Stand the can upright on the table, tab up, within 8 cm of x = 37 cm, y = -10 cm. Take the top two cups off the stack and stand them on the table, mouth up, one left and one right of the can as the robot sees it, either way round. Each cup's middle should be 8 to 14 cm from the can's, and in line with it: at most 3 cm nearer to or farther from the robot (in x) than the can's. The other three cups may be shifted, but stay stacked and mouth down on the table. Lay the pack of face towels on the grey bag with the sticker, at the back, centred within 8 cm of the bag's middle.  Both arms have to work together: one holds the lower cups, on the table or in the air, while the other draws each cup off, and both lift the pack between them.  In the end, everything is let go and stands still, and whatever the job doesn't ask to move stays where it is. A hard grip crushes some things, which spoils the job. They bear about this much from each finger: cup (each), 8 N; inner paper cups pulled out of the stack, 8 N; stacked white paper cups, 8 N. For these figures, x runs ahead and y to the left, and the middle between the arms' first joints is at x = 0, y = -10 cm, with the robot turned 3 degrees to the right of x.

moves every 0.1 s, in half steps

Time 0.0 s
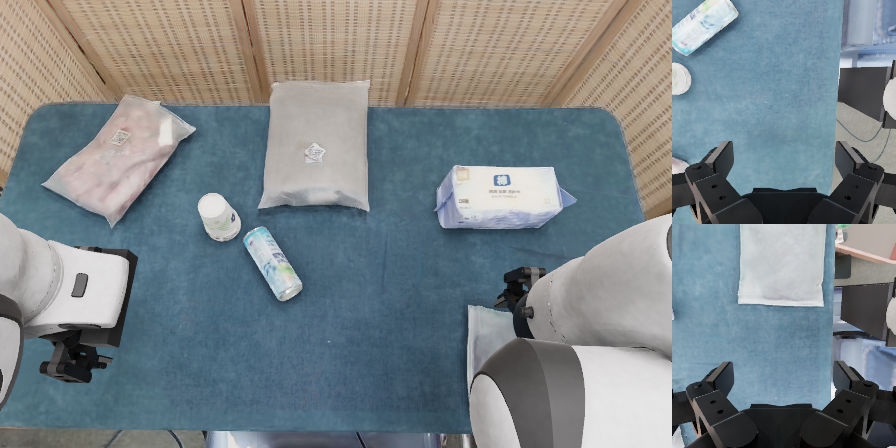C568 R558645271499600498496498400085e556559154 L434644277500600499498499400085e431559159

R517510520500500500460 L524508516500500500460
R534518540501500502460 L550516530499500498460
R552528557499498503460 L573524544499500498460
R550530551496498501460 L570526541497500497460
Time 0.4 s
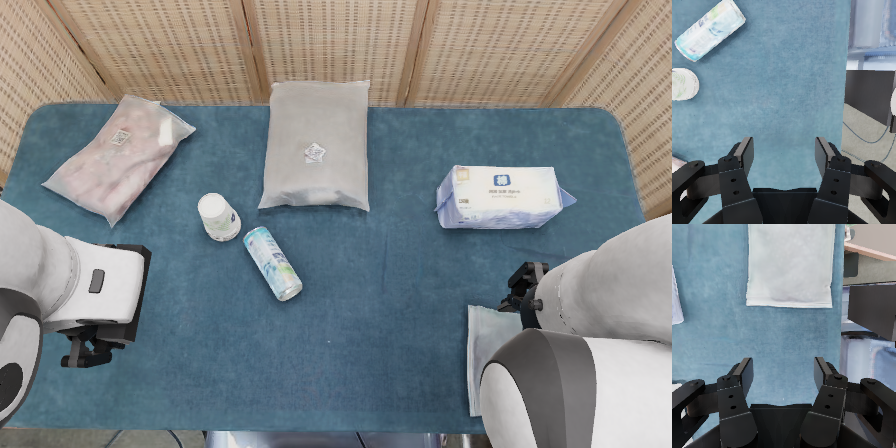C568 R561646275497600501495501400047e557558157 L438645280499600501497501400047e431559161

R557536560494496502469 L578530547494498495470
R559538565494496502482 L582532552494498494481
R563538572494494502495 L588532558494498494495
R554532558494496500500 L572528548494498495500
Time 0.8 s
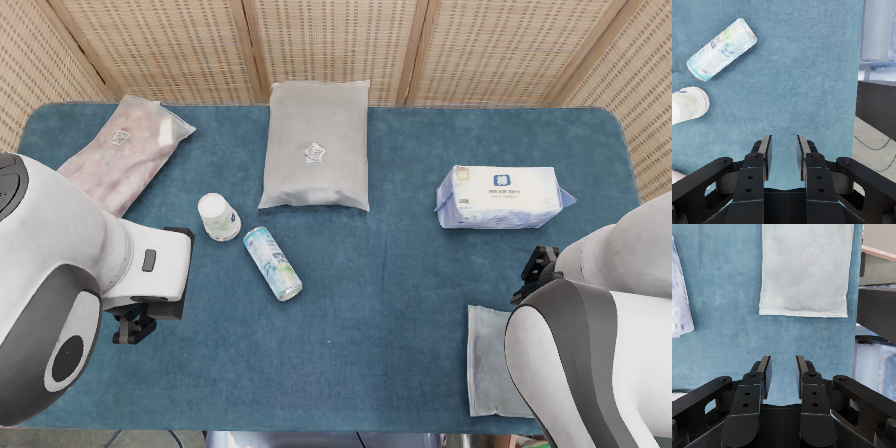C568 R568650283495600501495501400022e558554167 L448648286500600501497501400022e432555170

R555534560494494500500 L576530549494498494500
R558534563494494502500 L581530550496496493500
R564536570495494504500 L589532556495496491500
R554532556497494503500 L575528543496498493500
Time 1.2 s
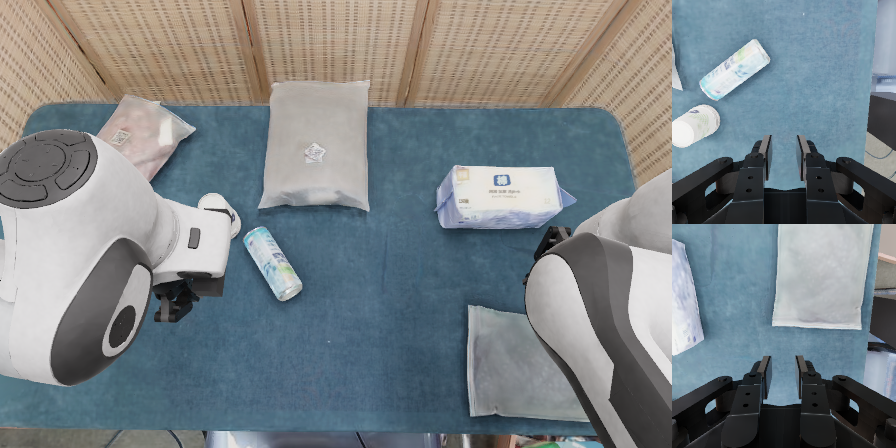C568 R575653291494600500497500400022e560552179 L458651292502600501497501400022e433553179

R553534561495494506500 L578530547495498491500
R552536565498494507500 L581532550495498491500
R554538571499494509500 L588534554495496491500
R544534559499496509500 L575530543495496491500
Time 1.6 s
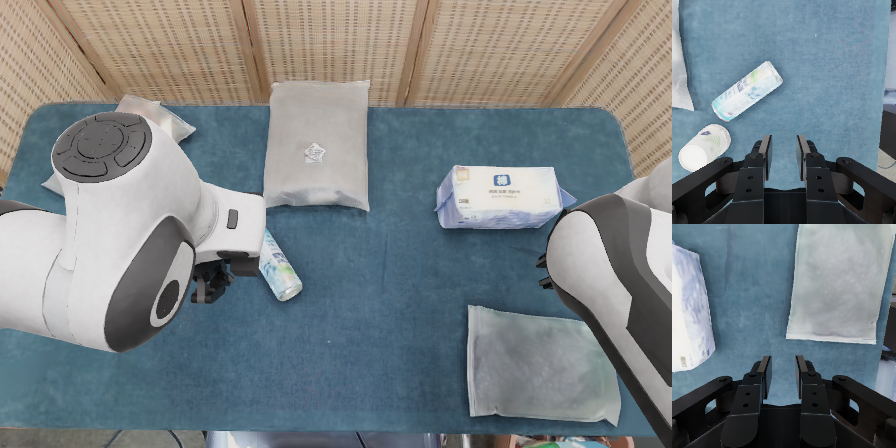C568 R583657298492600500499500400022e561551190 L467654298505600501497501400022e435551188

R547536563497496509500 L580532546495498491500
R548538566499496511500 L583532549495498491500
R553538573500496513500 L590532553494496489500
R545534561501496510500 L577528545495496491500
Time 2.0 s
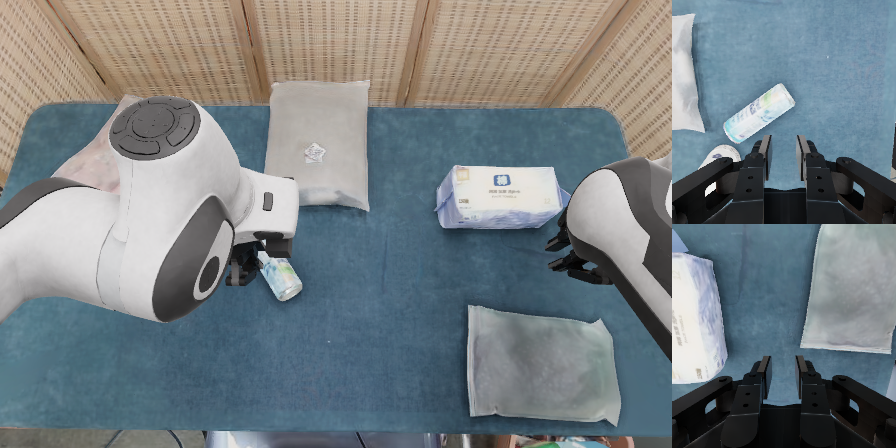C568 R589660306487599500500500400022e563552201 L477657304508600501497501400022e437551198

R550536564501496510500 L580532546495496491500
R550538566502494512500 L583534549494498489500
R555540573502494514500 L590536553496498487500
R547534561501496510500 L577532543494498489500
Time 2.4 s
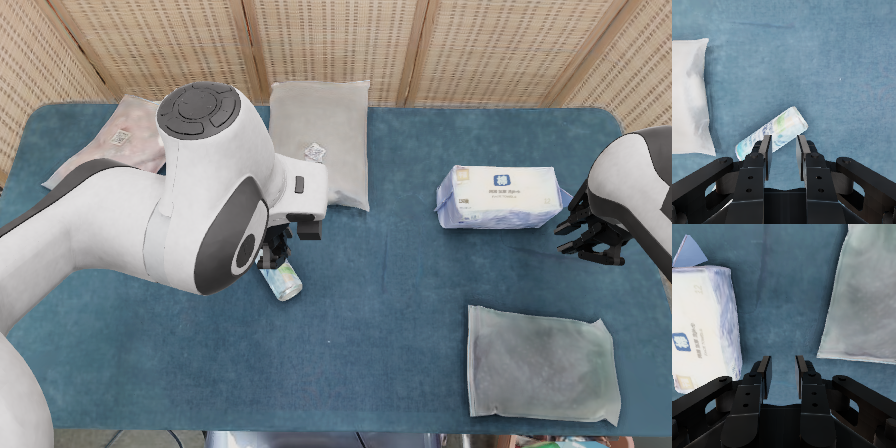C568 R596664314483598502501502400022e565554211 L487660311511599501497501400022e439552207

R549538562501496510500 L580534546494496489500
R548538565502494514500 L585534549496496489500
R552538570503494516500 L593534554496496489500
R543532556502496514500 L577530543496496489500
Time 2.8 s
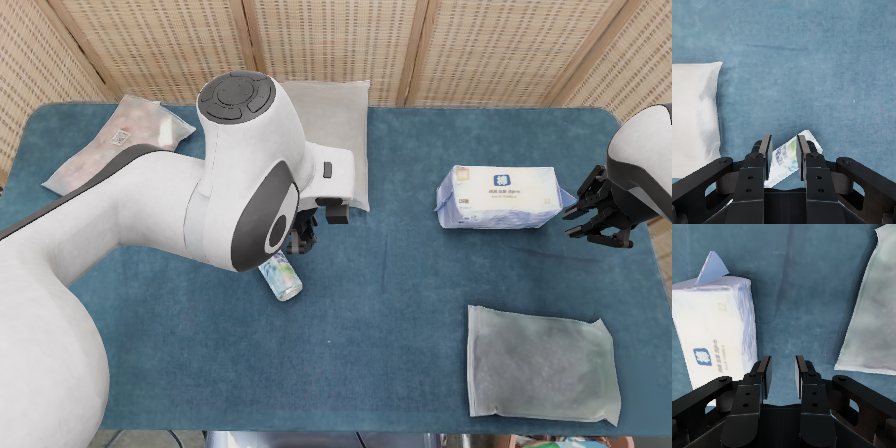C568 R603668322478597504502505400022e568558222 L496663317515599501497501400022e442554216

R548534558504496513500 L582532545496496489500
R547536563505496515500 L583534549496496487500
R551536568508494518500 L592534553496496487500
R541532556505496515500 L577530543496496489500
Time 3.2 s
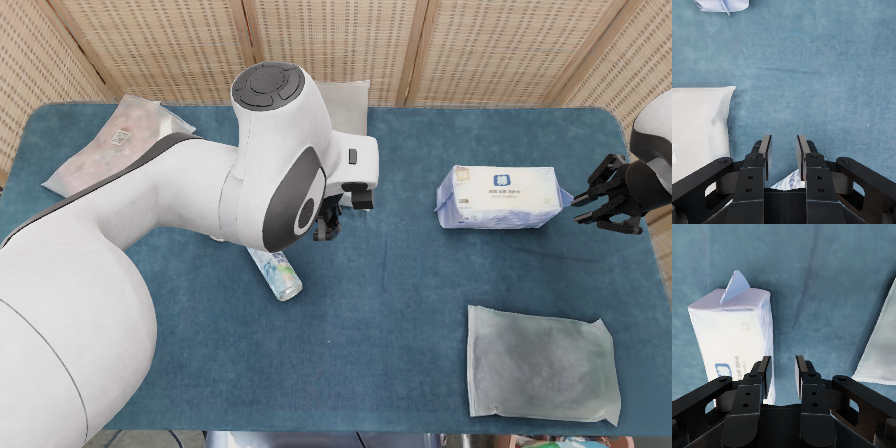C568 R610672330472596507503508400022e572563231 L506666323519598501498501400022e445557225

R545536561507496515500 L582532545496496489500
R544536566509496516500 L585534549496496487500
R548538573514496519500 L592534553496496487500
R540532561511496515500 L579532544496498489500
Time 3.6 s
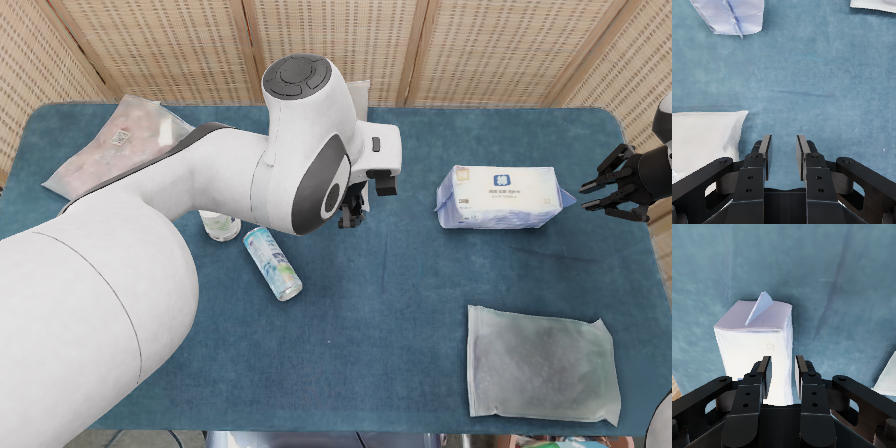C568 R616675337467594511502513401022e576568237 L514668328523597501498501400022e447561232

R545536561513498515500 L582534547496498487500
R544536566516500516500 L587534548496496487500
R546536573518500517500 L593536554497496484500
R538530559513498515500 L579530544496496487500
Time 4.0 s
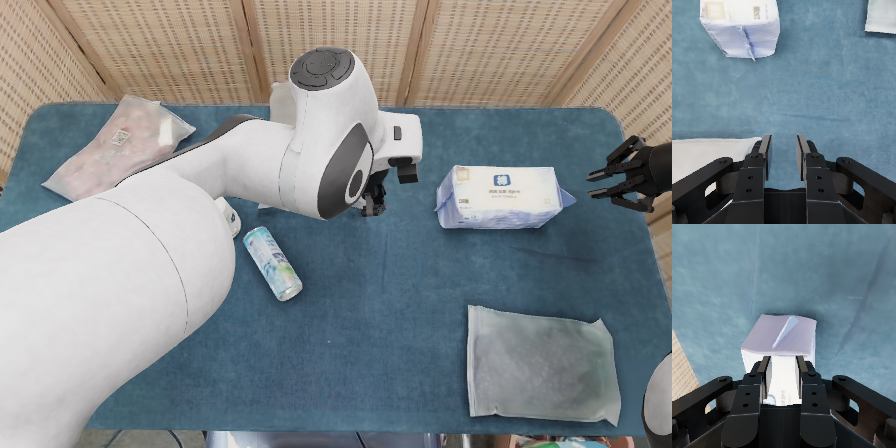C568 R623679345462591519500520402022e582575243 L524672334528596501498501400022e451566240

R526524542507498510500 L582534545496496487500
R510516526504496507500 L585534549495496485500
R500508519504496507500 L590534553497496484500
R494504513504496507500 L580530546498496486500
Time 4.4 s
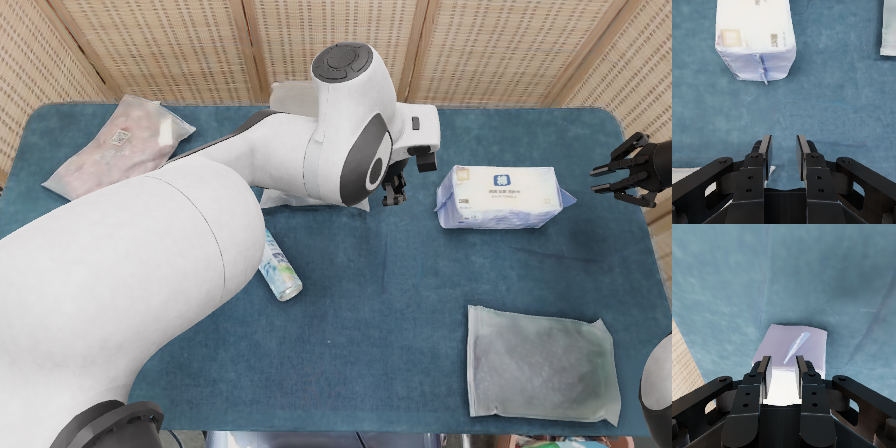C568 R626681349460589521499522403022e585580247 L535675341533594501499501400022e454573247

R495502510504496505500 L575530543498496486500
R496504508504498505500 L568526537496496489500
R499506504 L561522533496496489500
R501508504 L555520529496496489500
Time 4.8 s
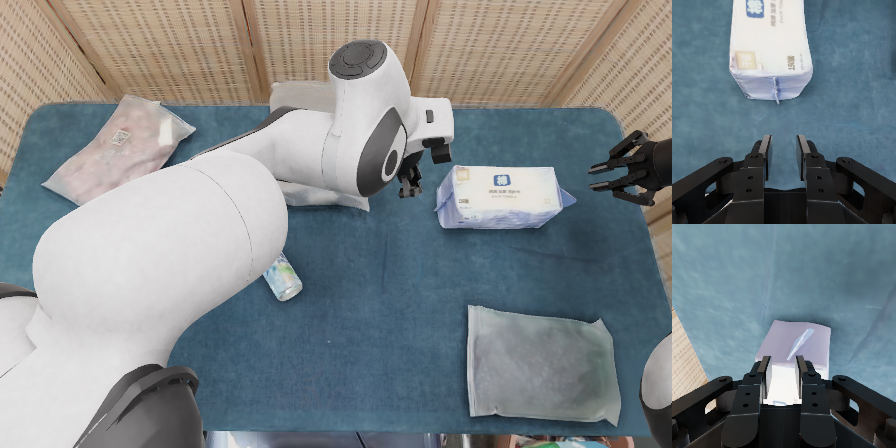C568 R626681350458588522500524403022e585580247 L542678346537593501499502400022e457579252

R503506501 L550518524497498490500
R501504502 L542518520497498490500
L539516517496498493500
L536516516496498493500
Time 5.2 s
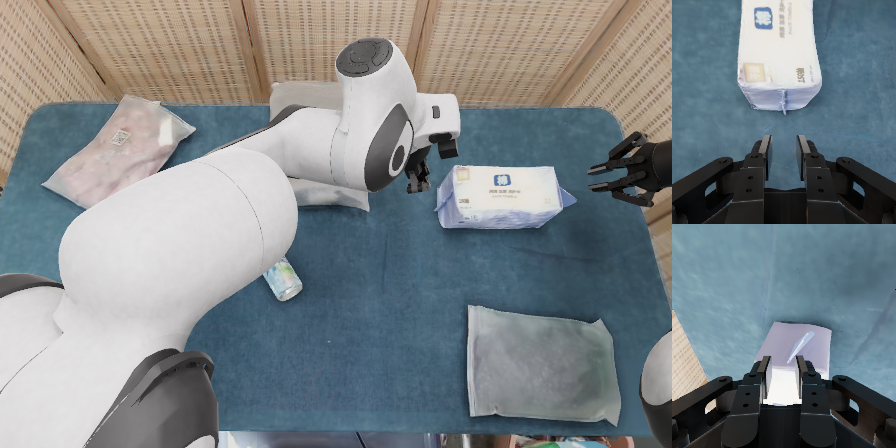C568 R626682350458588522500524403022e586581247 L546679349539592501499502400022e459582255

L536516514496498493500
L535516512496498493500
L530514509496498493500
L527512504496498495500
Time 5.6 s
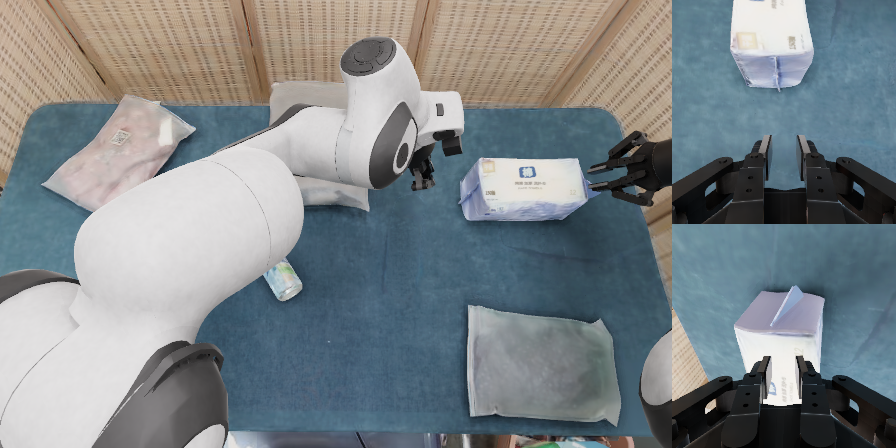C568 R626682350458588522500524403022e586581247 L548680350540591502499502400022e460585256

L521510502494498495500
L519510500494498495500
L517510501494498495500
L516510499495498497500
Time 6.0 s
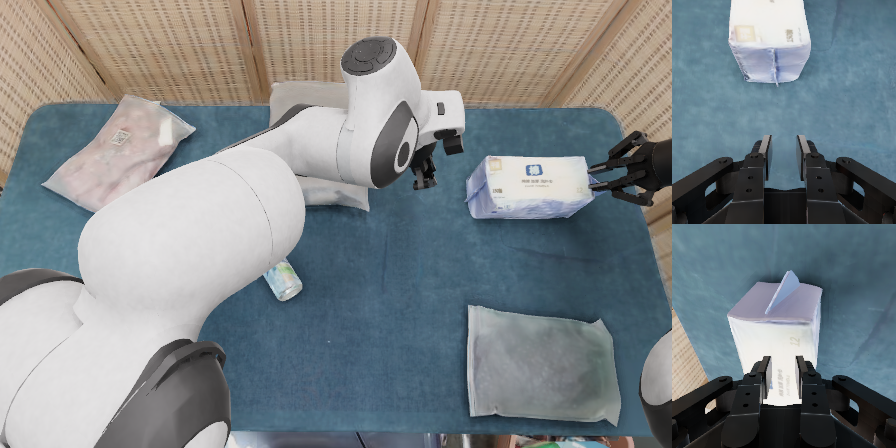C568 R626682350458588522500524403022e586581247 L549680350541591501500502400022e460585257

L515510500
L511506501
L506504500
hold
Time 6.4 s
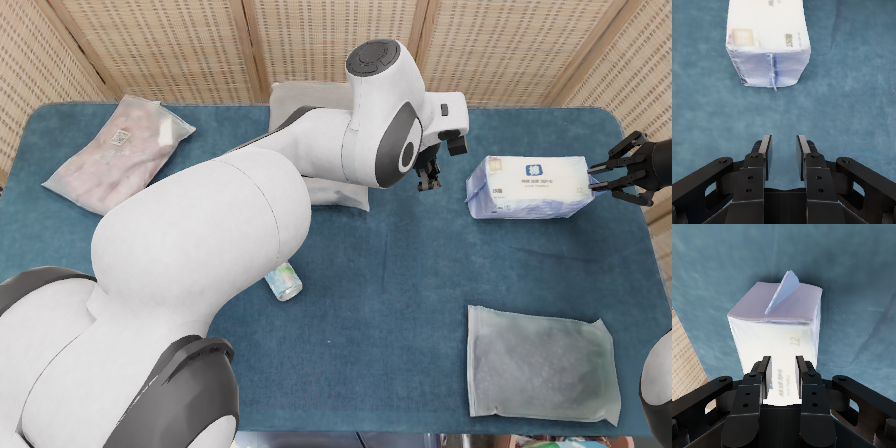C568 R626682350458588522500524403022e586581247 L551681350542591500500500400022e461587258

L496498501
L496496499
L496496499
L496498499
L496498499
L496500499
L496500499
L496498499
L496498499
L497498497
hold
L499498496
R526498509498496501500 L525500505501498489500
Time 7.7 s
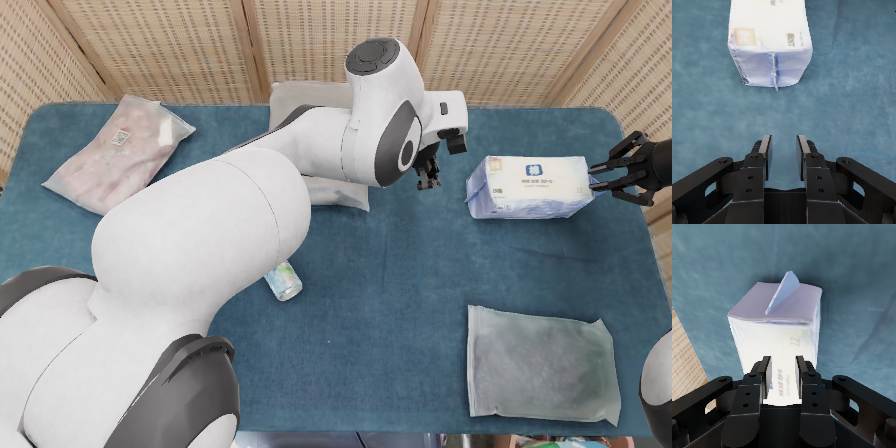C568 R626682350458588522500524403022e586581247 L551681351542591500501499400022e461587258

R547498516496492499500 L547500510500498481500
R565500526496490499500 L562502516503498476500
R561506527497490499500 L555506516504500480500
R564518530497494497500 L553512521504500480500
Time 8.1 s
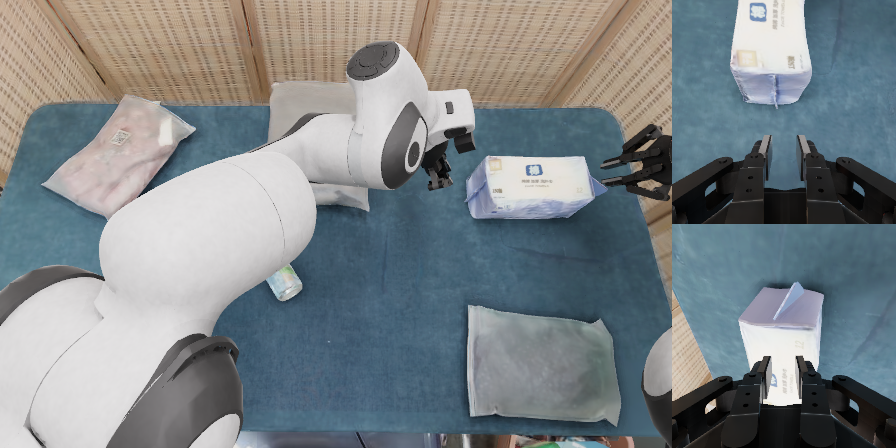C568 R630678351456587521501524403022e588583248 L556680351548588500502499400022e462588258

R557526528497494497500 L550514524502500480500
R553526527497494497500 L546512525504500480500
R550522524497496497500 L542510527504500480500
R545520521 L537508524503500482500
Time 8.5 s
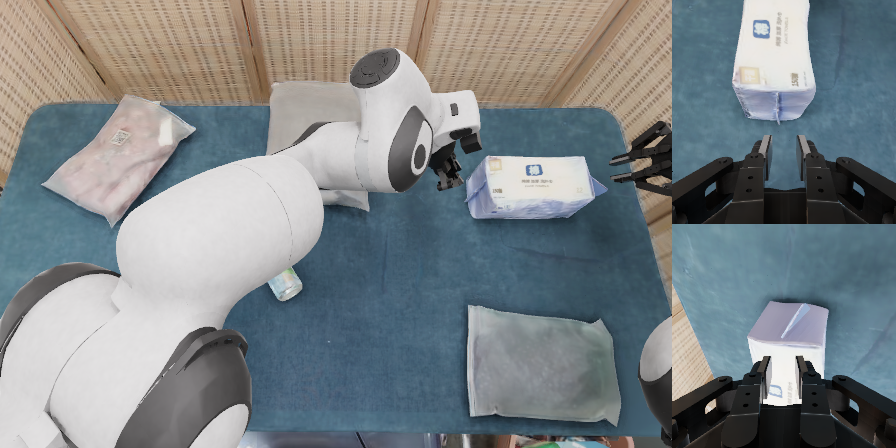C568 R636679354456587521502525403022e592589250 L561681351553585501503499400022e463591260

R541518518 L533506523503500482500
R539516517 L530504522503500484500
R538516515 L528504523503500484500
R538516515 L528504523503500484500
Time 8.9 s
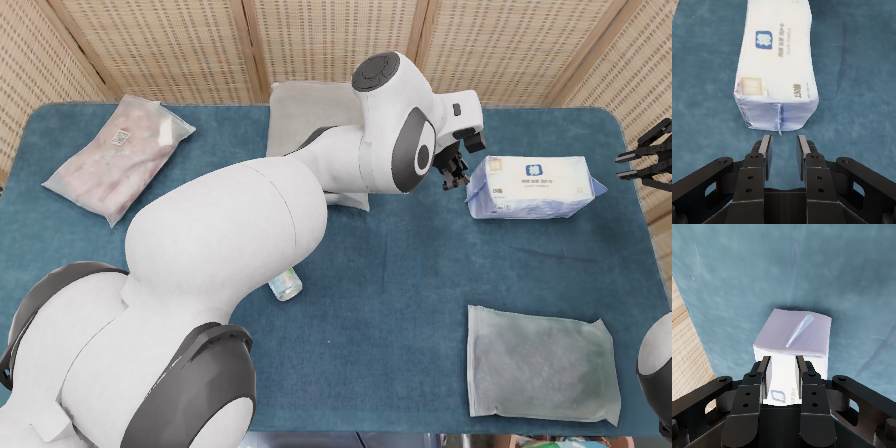C568 R639679355456587521503525403022e594592252 L565681352557582501504499400022e463594261

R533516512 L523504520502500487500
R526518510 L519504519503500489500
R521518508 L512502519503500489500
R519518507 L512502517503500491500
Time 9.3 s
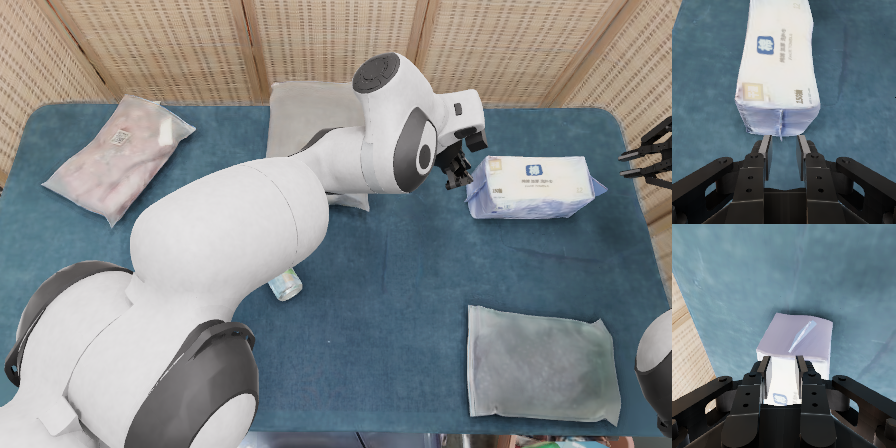C568 R641680356456587521503525403022e595595252 L566682353558581501504499400022e464595261

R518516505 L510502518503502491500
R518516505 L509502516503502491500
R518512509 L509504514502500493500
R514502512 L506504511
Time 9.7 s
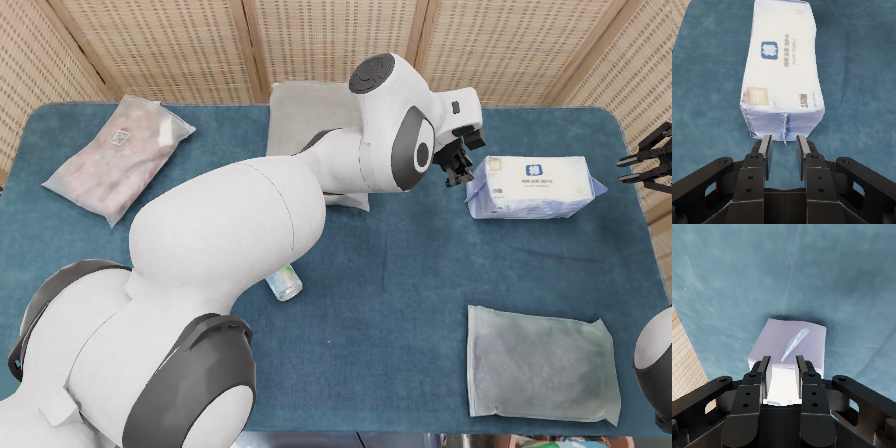C568 R642683355456588518503522402022e596597253 L567682355560580502504500400022e463596263

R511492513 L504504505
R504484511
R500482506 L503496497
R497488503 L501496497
